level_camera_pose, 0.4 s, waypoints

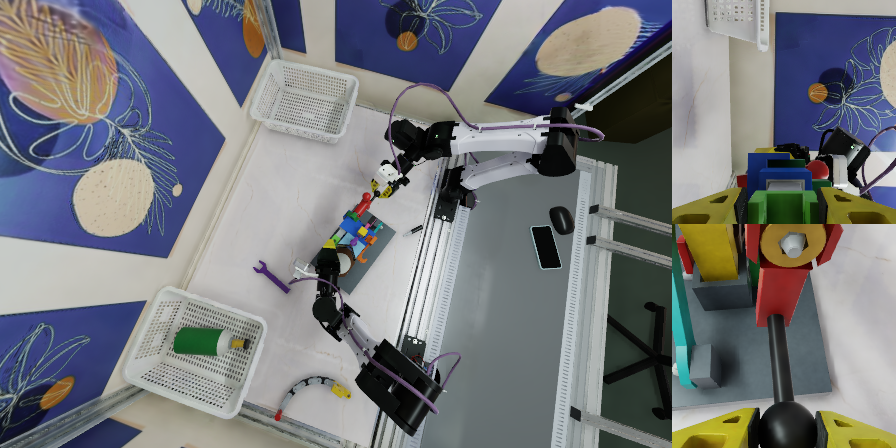R 130 730 274, -56 61 -55, -71 -1 71, 21. L -19 694 106, 8 0 100, -3 -100 0, 28. Camera 847, -1 97 23, 100 1 0
R532682319444561445429499571021 L495674277508500600497400500028

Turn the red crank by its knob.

R537680314443561444429498570000 L495674277508500600497400500000
